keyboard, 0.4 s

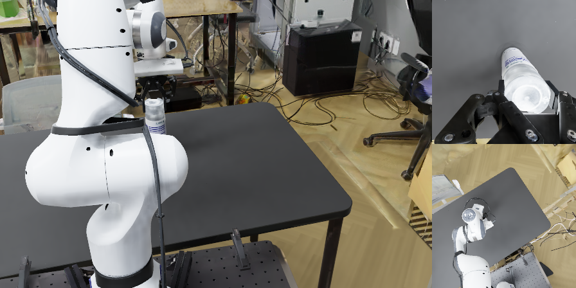R -183 645 1219, 0 100 0, -98 0 -22, 57. Camera 836, 0 53 85, 100 0 0

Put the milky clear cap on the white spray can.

> s1 z22
